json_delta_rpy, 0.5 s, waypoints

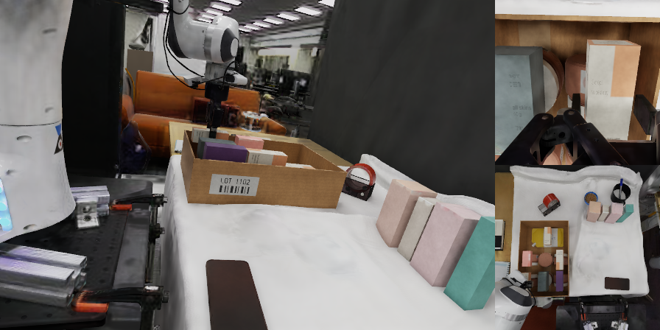R 354 465 132, 0 0 -100, -2 100 0, 57. Camera 183 -450 347, 31 90 -31, 95 -27 19

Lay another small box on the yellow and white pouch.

{"arm": {"position": {"x": 0.4, "y": 0.2, "z": 0.4}, "rotation": {"roll": -0.1, "pitch": 0.1, "yaw": -0.4}, "grip": 0.19}}
